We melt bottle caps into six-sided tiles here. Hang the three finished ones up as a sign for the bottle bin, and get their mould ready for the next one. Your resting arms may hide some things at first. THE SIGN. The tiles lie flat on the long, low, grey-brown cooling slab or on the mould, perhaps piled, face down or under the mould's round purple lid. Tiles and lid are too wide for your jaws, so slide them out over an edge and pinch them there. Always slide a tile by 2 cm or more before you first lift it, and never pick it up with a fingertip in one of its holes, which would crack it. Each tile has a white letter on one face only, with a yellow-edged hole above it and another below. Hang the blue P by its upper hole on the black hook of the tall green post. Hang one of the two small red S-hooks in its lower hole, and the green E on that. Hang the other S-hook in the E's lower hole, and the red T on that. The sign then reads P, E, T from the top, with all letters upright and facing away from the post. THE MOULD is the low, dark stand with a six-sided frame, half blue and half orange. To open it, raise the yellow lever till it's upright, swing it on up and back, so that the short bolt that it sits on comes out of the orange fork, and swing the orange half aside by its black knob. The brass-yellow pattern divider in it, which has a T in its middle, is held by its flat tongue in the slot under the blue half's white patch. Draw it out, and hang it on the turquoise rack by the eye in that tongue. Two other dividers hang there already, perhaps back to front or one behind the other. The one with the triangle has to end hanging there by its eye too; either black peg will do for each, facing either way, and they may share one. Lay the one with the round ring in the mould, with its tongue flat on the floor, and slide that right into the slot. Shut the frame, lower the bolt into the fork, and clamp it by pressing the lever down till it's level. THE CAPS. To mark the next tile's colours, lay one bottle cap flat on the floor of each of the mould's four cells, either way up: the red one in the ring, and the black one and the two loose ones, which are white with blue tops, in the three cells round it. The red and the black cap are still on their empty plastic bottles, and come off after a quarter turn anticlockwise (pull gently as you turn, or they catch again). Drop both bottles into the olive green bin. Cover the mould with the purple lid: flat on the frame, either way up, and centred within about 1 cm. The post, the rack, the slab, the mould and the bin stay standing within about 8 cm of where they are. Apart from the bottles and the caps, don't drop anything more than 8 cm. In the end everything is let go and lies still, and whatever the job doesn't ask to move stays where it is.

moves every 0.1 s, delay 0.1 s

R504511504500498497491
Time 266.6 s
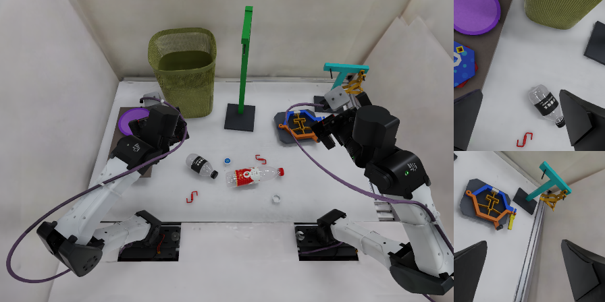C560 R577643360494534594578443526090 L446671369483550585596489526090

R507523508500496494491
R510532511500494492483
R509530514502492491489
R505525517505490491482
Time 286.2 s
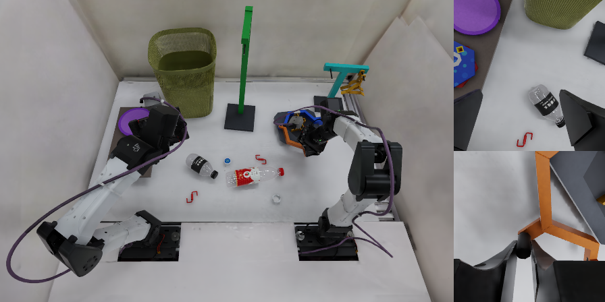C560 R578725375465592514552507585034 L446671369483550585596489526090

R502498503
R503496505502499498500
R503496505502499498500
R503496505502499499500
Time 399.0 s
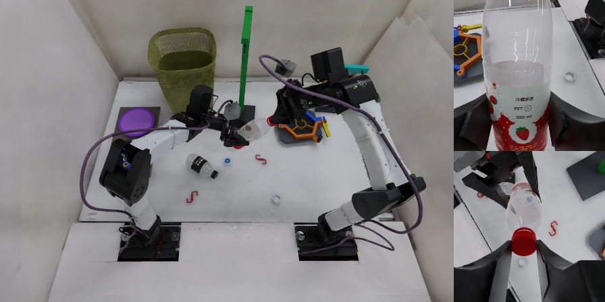C560 R532655368426561528551524582030 L519681372597514482481501402054

R503499492497495500490 L497504486494507500490
R504499495497497500490 L498503489495506500490
R504499496497498500490 L498504490495505500490
R506496497497498500490 L499504492495504500490
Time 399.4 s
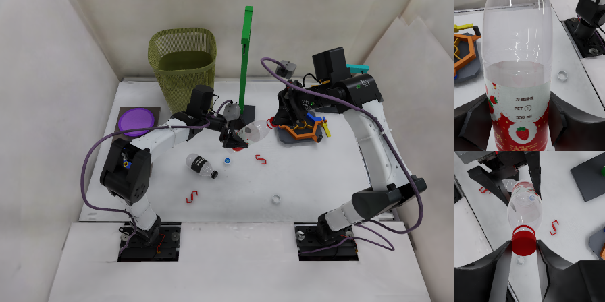C560 R533654366425561526548523585030 L519681370596514477478498403054

R508492497497498500490 L500503494496503500490
R509490497497498500490 L501503497497502500490
R508492495496498500490 L500503499
R506495493495497500490 L500502501
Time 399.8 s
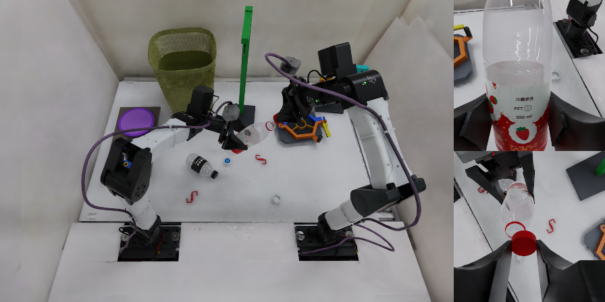C560 R536650367426561527549522584030 L519682368595512473473494404054

R505496493495497501490
R505496493495497501490
R505496493495497501490
R503497494496497501490
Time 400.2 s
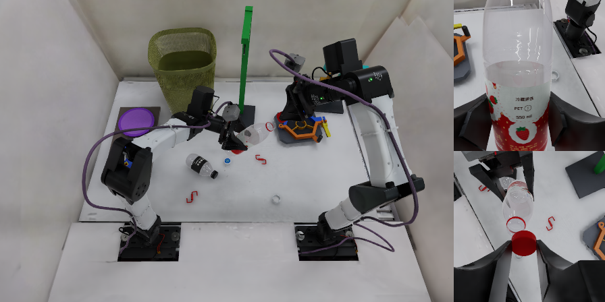C560 R537648366426561527549522584030 L519682368595512473473494404054

R501499494495497501490
R500502495495497501490
R499502496496498501490
R499502497496498501490
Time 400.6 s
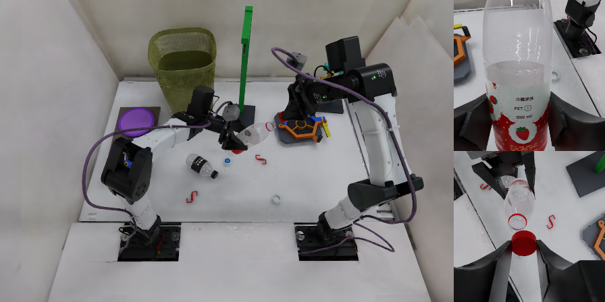C560 R538647365426562526548523585030 L519682368595512473473494404054

R499502497496498501490
R499502497497498501490
R500501498
R500500498
